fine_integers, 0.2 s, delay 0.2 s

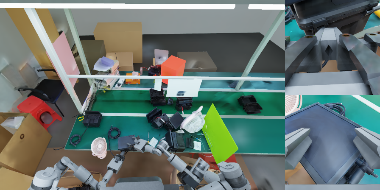R 489 81 146, 55 62 -56, 77 -63 6, 63. L 409 152 71, 82 -33 -47, -37 -93 1, 0. Camera -114 -7 1389, 69 -2 -73, -4 -100 0
48854,8065,14560,-22437,-11060,-12224,6267,40934,15205,7108,24877,-4798,14923,0

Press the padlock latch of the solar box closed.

48663,7952,14285,-22511,-11136,-12044,6220,39735,14451,7445,24754,-4776,15129,0
